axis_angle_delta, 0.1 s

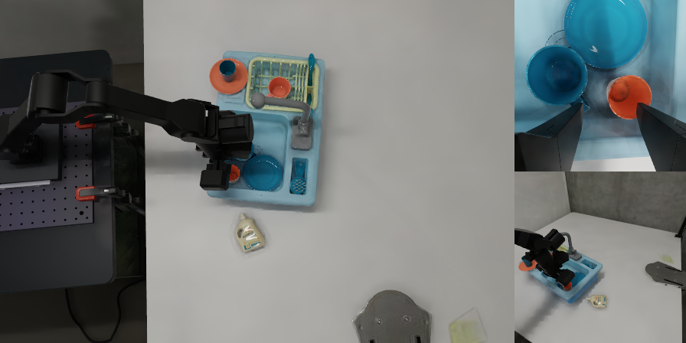R 465 -52 119, 23 -12 -96, -18 -98 8, 42. Camera 519 -348 1207, 1 24 -97, 100 -8 -1

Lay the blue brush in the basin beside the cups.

gripper: 4.2
